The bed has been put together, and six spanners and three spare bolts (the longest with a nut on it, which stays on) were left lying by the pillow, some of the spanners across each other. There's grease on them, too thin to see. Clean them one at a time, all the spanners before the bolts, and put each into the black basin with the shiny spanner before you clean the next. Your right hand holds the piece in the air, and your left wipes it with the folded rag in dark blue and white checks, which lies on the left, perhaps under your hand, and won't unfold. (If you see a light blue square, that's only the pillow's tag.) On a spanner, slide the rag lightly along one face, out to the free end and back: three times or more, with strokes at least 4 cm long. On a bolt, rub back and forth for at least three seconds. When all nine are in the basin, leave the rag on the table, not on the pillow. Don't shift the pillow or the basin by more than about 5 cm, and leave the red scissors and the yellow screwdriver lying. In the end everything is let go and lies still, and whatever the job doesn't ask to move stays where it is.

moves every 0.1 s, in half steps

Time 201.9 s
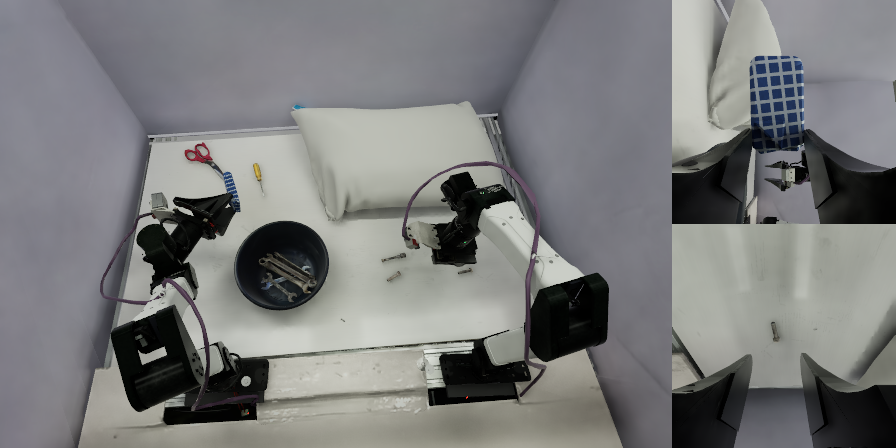C562 R570716343487599500493499600049 L435692369539507592506400505051

R566522495501482496500
R547526497503482497500
R532528497503484497500
R525528499503486497500
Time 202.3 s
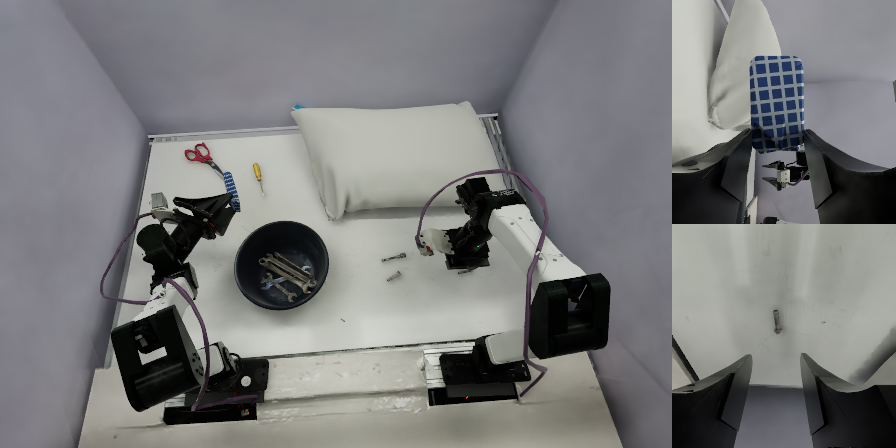C562 R578721342488599497485502599049 L435692369539507592506400505051

R523524501505490497500
R520522502505494497500
R519522499503496497500
R519520499503496497500
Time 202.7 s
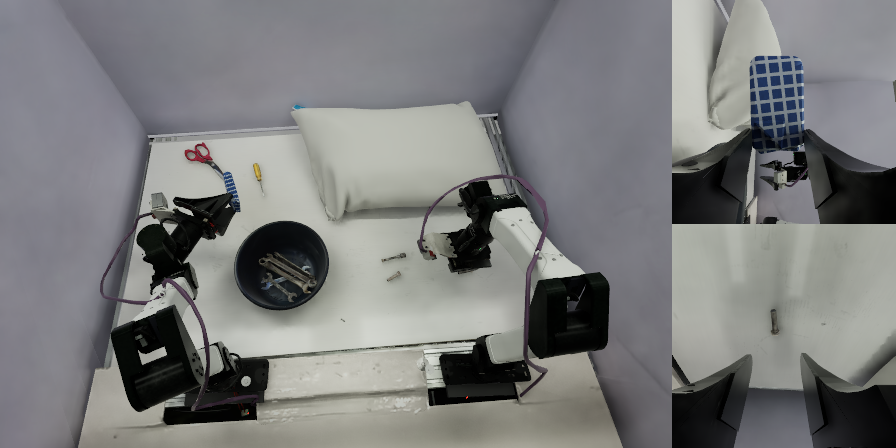C562 R580724343489599498481500598049 L435692369539507592506400505051

R520520498
R520522496501496496500
R516516496
R512512495
